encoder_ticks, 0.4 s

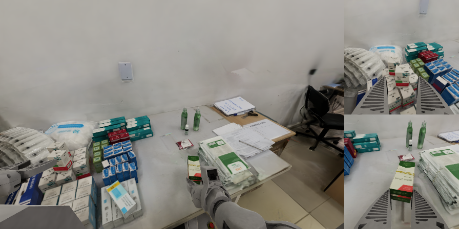R joints -120 -26 -23 -152 32 -51 -42, 133 -88 71, 78 12 -62, 15 -99 0, 56. L joints 139 12 -62 -151 -48 51 -17, 100 480 206, 85 6 -52, 7 -100 0, 79. Base. Camera -237 25 613, 86 -2 -51, -1 -100 2
682,1753,1790,320,2415,1470,1567,56,3632,2182,1339,330,1507,2632,1859,79,0,0,2048

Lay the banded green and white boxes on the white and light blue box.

752,1657,1797,254,2486,1370,1698,52,3632,2182,1339,330,1507,2632,1859,80,0,0,2048
